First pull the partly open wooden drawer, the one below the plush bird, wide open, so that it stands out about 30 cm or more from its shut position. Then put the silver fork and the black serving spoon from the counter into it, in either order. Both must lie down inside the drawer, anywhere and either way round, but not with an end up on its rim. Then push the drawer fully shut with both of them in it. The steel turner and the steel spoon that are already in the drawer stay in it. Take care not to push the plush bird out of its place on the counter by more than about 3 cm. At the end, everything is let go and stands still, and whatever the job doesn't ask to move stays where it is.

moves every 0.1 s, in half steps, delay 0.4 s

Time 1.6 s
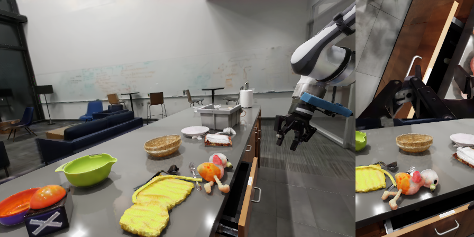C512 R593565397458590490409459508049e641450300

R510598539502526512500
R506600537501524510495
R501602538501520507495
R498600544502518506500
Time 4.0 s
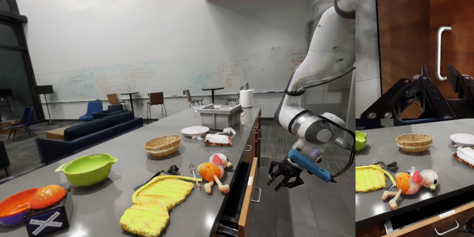C512 R591614413443582510427444540031e616459352

hold
hold
hold
hold
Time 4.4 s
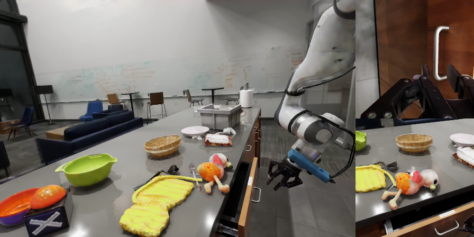C512 R590614413442581511428443539031e616459352

hold
R483514499
R467530499
R455546499
R452558502
R457564505
R464564510
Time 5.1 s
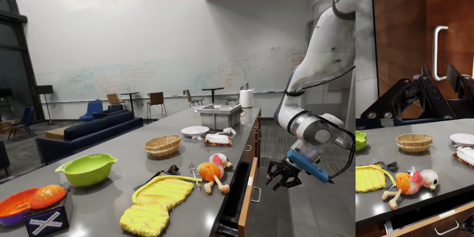C512 R589614414442580512428442539031e615460353

R481546511500500497468
R493528511500500497468
R502512509502500499472
R505502506502500499482
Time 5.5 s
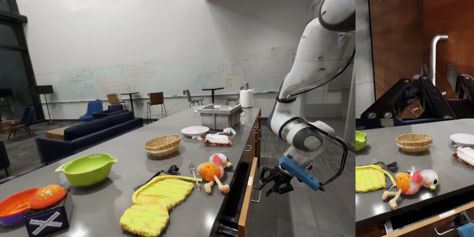C512 R581621413441580511429442539031e610464357

R505498503502500499490
R505498503502500499490
R505498503502500499490
R505498503
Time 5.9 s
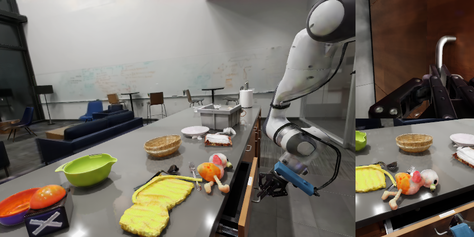C512 R579626414442580511428442539009e607468361

R505498503
R505498503
R505498503
R520498496
R534498487
R560498475
R585498461
R600498451
R614498445
R617498442
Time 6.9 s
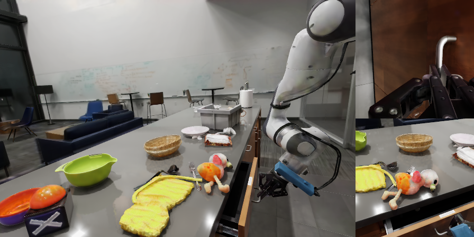C512 R579626414442580511428442538009e607468361

R614498445
R611498445
R609498446
R605498450
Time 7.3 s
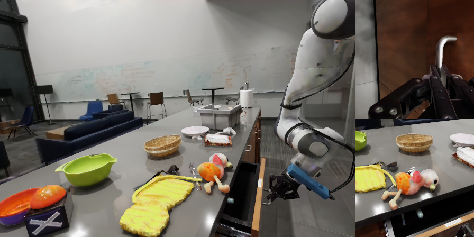C512 R589626408441580512428442537009e611466361

R606498449
R606498449
R600498451
R577498463
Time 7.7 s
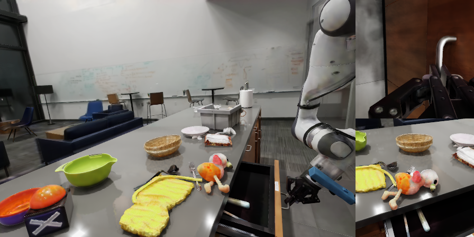C512 R603626401441580512428442537009e617464360

R566498470
R557498475
R551498477
R550498478
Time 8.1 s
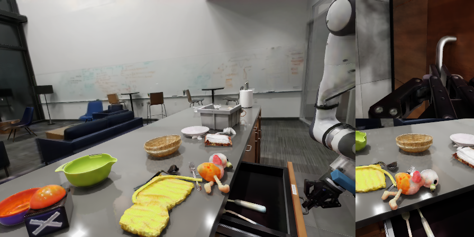C512 R616626394441580512428442537009e623463360

R541498483
R537498484
R534498487
R532498488
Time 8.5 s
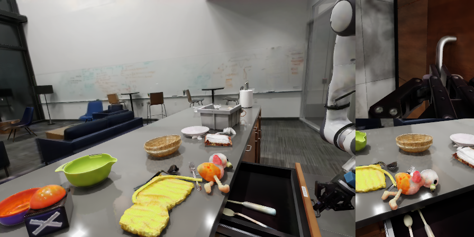C512 R622626391442580512428442538009e626463360

R532498488
R534498487
R534498487
R528498489
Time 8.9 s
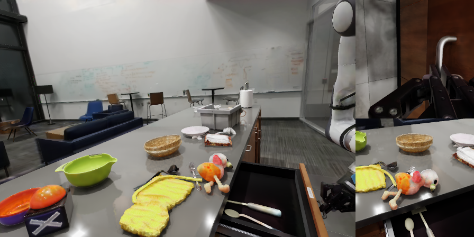C512 R626626389442581512428442538009e628463360

R523498493
R517498496
R514498498
R514498498
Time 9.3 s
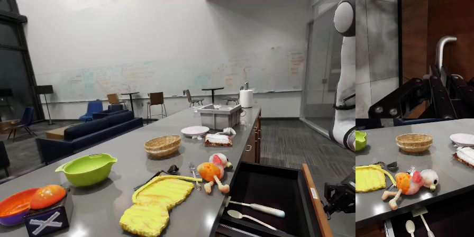C512 R629626387442581512427443538009e629463360

R514498498
R512498498
R510498499
R508498501
R508498501
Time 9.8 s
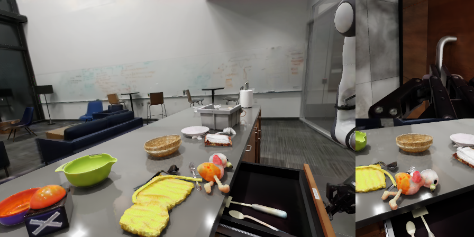C512 R629626387442581512427443538009e629463360

R508498501
R505498503
R501498504
R498498507
R497498508
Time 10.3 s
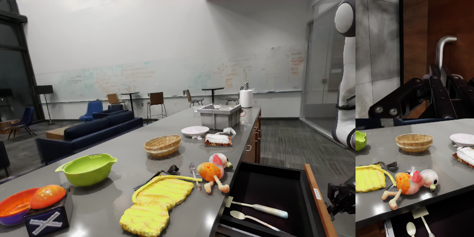C512 R630626386442581511427443538009e630463360

R497498508
R497498508498502501520
R497498508498502501520
R495498507498502501519
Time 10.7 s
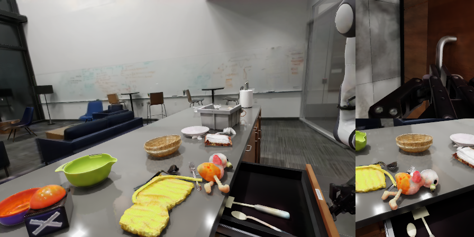C512 R631626386442581511427443538009e630463361

R490500495498502501510
R487502482
R489502481
R489502483
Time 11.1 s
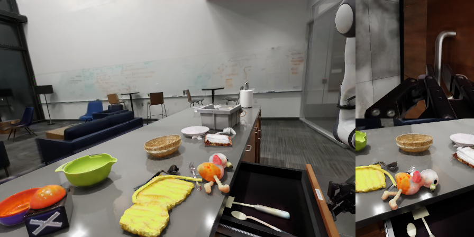C512 R632625388442581512427443538024e630463361

R490502488
R492500494
R493500498
R496500501
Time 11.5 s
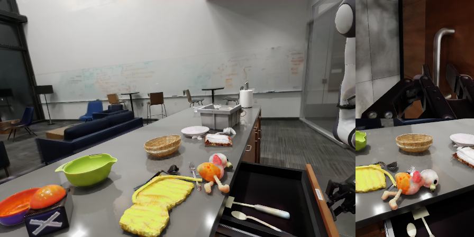C512 R632625388442581512428442539029e630463361

R511462501
R526424499
R520382502502498499500
R506350508
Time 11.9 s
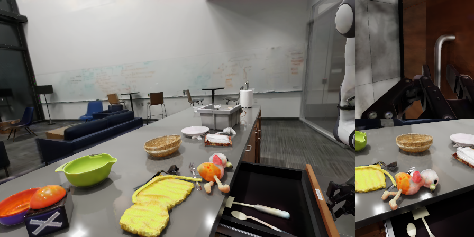C512 R631625386442580511428442539029e630463360

R465342517513488497500
R429346519519476497500
R408376518522468495500
R404408517523462493500
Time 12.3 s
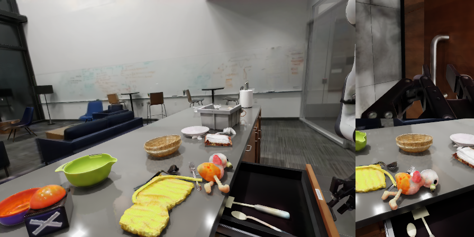C512 R634618386442581507427444539029e633458352

R407436514521460490500
R413454512518456490500
R417464513517456489500
R421466515518454487500
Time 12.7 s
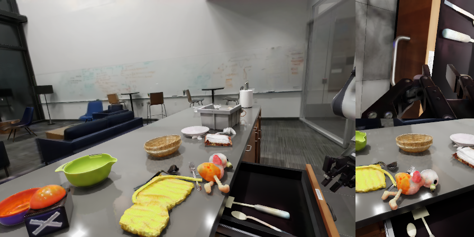C512 R625599389441581504422442526029e640450324

R423466521518454487500
R423462527518454487500
R421460531518454487500
R420460529517454489500
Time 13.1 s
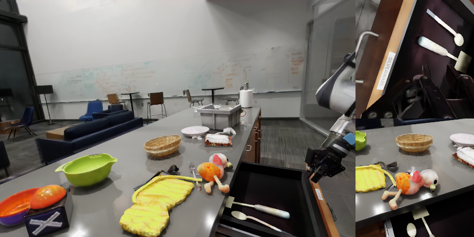C512 R611591390443582498418443503029e641449314

R418462528517454489500
R417462526515454490500
R417462526515454490500
R416464525513452491500
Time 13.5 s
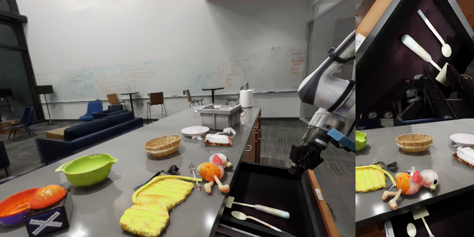C512 R598587391448585492418448478029e640449313

R416466525512452490500
R417470526512450490500
R416472527512450490500
R414476529512450490500
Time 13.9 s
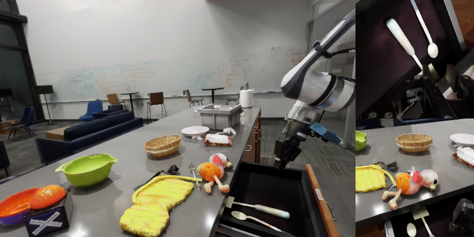C512 R585581394454588489423455455029e638449313

R413480530512450490500
R414482532511450488500
R412486533511450488500
R412488533512450490500
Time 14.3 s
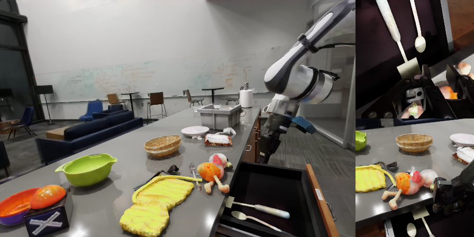C512 R571575396461591486434462436029e634448315

R409490533511452491500
R409494533509452489500
R408496534509452489500
R406498535509454489500
